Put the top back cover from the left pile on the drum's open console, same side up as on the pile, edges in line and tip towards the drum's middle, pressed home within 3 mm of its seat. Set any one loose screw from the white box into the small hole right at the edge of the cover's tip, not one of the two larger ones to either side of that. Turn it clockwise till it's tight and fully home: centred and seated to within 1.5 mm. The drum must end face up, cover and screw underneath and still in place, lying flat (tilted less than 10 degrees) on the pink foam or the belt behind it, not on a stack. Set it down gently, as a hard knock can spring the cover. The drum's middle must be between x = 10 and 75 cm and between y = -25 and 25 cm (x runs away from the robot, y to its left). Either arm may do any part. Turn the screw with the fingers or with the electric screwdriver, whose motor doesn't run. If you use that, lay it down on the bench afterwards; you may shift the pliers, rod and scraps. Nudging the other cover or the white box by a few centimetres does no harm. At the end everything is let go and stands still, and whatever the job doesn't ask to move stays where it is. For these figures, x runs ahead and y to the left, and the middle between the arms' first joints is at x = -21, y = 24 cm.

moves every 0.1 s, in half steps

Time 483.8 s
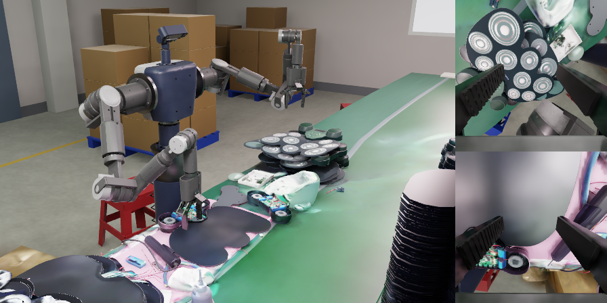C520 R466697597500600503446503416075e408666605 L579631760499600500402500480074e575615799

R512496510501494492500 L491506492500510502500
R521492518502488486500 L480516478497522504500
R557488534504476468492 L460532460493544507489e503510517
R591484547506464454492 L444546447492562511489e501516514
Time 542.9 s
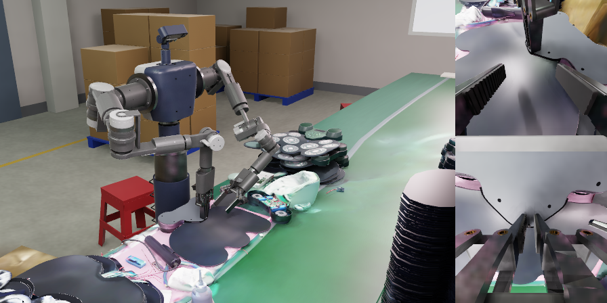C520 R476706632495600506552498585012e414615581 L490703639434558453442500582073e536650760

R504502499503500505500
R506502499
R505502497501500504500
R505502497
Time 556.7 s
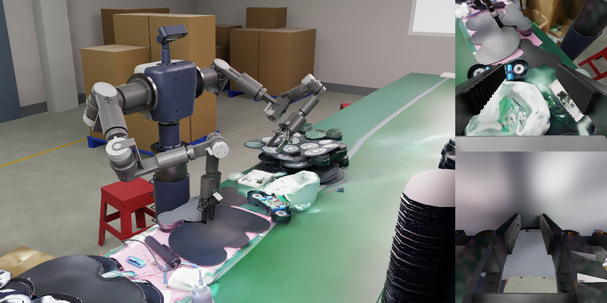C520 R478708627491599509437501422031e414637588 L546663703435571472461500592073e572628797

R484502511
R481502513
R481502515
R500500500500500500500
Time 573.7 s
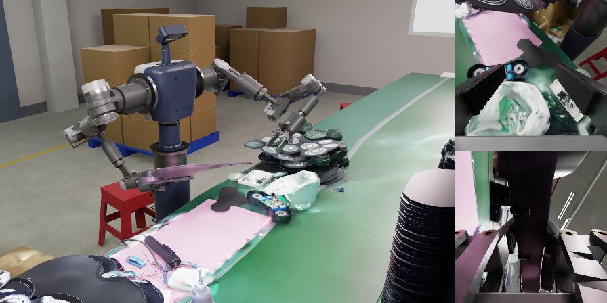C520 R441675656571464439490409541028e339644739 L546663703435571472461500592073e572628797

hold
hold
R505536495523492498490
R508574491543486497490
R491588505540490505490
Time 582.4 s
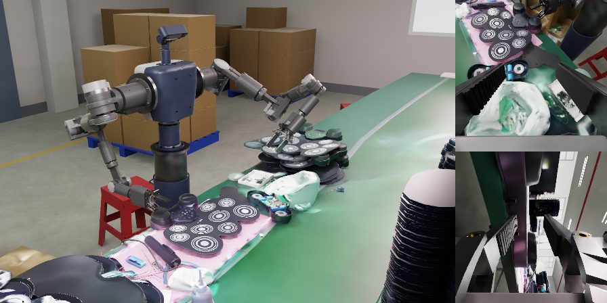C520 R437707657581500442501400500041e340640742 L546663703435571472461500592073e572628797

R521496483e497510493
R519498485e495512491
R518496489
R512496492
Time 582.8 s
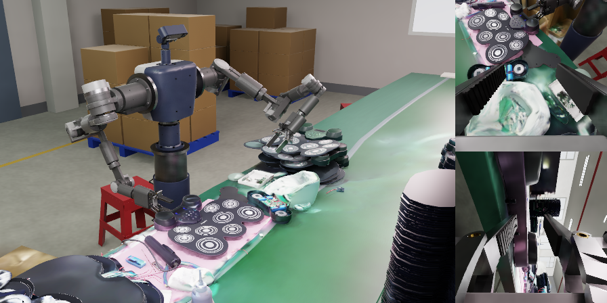C520 R441707654581501442500400500041e341642741 L546663703435571472461500592073e572628797

R507496493
R495496503
R488494510
R483492513498498498500
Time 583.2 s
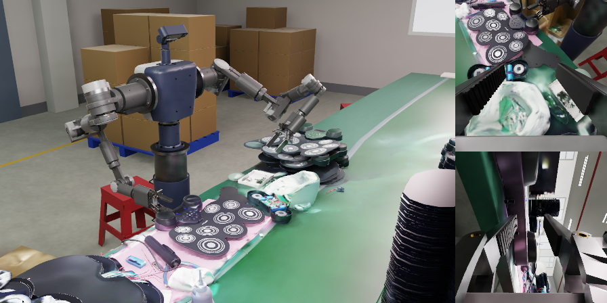C520 R441706655582499442499400500041e340641741 L546663703435571472461500592073e572628797

R483490513497498495500
R484492511
R486494512498498498500
R486492510
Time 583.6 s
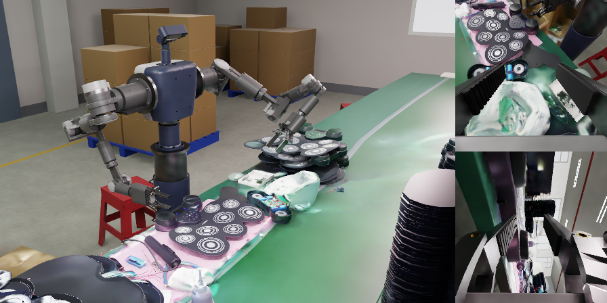C520 R438703657582496443496400502041e338640741 L546663703435571472461500592073e572628797

R488494508
R491496506498500500500
R493486507497498495500
R493476505495498493500
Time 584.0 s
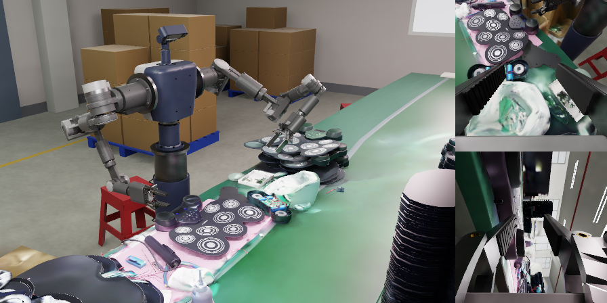C520 R436700658582493444494400504041e337639741 L546663703435571472461500592073e572628797

R493474507495498493500
R495484505
R495488503498498498500
R495486503497498495500
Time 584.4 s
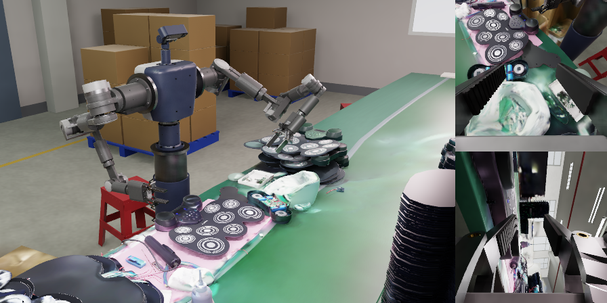C520 R435697659583489445491401506041e335639740 L546663703435571472461500592073e572628797

R498492502
hold
hold
hold
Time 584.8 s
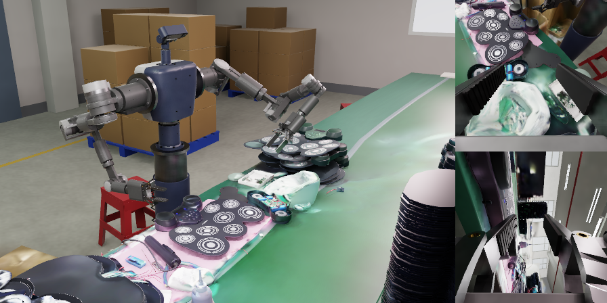C520 R435696659583488445490401507041e335639740 L546663703435571472461500592073e572628797

hold
hold
hold
hold
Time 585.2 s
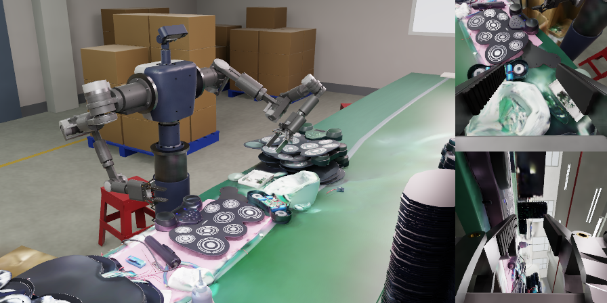C520 R435696659583488445490401507041e335639740 L546663703435571472461500592073e572628797

hold
hold
hold
hold
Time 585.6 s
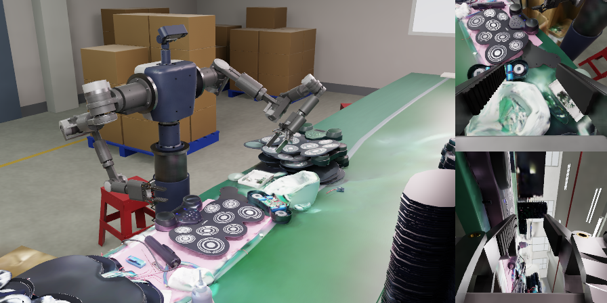C520 R435696659583488445490401507041e335639740 L546663703435571472461500592073e572628797

hold
hold
hold
hold
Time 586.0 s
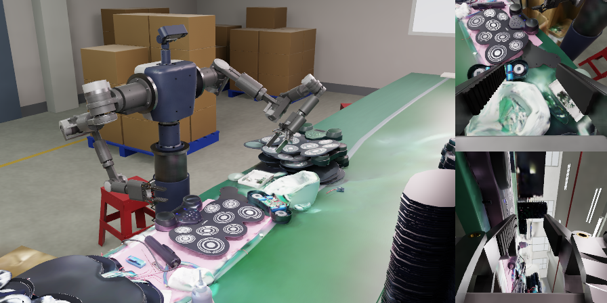C520 R435696659583488445490401507041e335639740 L546663703435571472461500592073e572628797

done
